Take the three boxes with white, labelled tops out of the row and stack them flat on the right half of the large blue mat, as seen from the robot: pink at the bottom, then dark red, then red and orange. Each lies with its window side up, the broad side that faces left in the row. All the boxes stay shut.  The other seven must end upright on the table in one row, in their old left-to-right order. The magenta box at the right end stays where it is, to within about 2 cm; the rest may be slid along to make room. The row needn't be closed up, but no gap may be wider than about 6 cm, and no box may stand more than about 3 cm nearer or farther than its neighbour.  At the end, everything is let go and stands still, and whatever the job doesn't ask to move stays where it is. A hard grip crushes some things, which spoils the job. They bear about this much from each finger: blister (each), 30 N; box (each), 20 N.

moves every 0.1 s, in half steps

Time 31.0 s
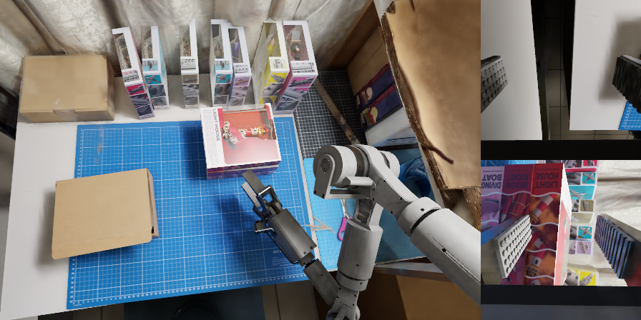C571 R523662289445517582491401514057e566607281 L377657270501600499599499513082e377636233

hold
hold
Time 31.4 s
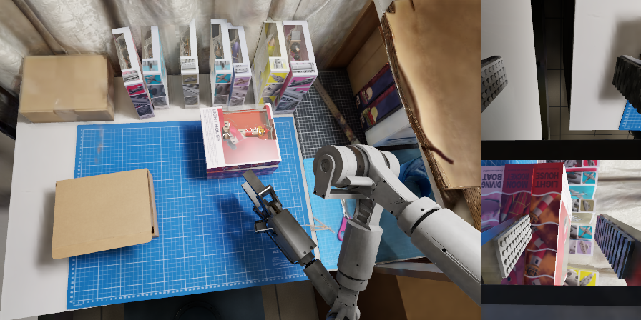C571 R523662289445517582491401514057e566607281 L377657270501600499599499513082e377636233

hold
hold
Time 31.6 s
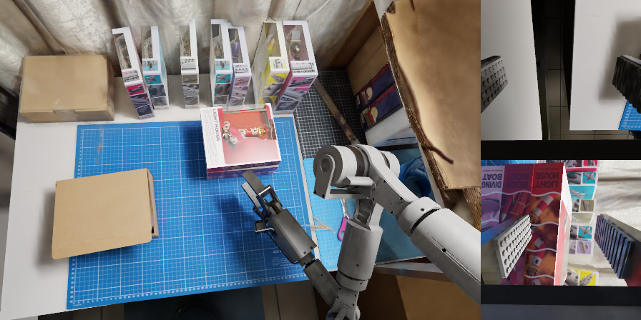C571 R523662289445517582491401514057e566607281 L377657270501600499599499513082e377636233

hold
hold
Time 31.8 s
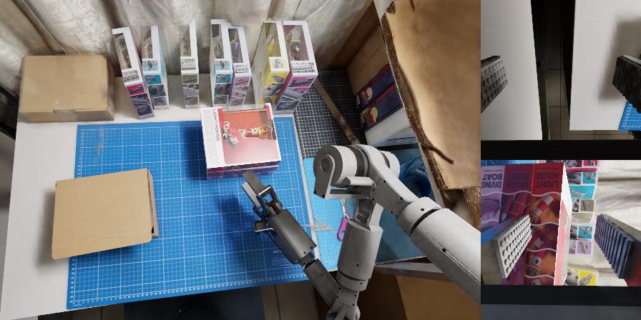C571 R523662289445517582491401514057e566607281 L377657270501600499599499513082e377636233

hold
hold
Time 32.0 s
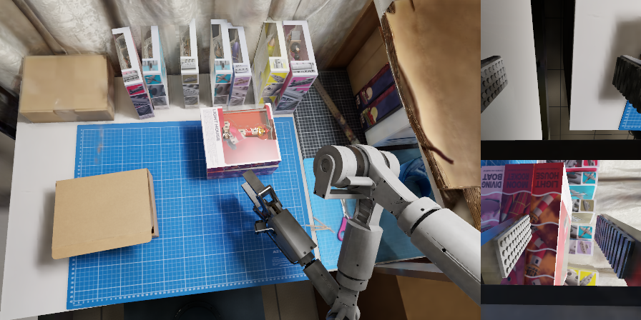C571 R523662289445517582491401514057e566607281 L377657270501600499599499513082e377636233

hold
hold
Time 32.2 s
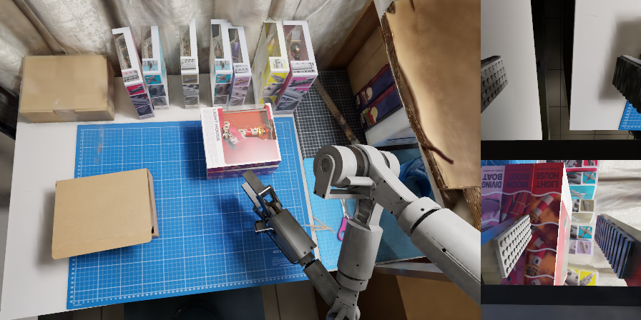C571 R523662289445517582491401514057e566607281 L377657270501600499599499513082e377636233

done
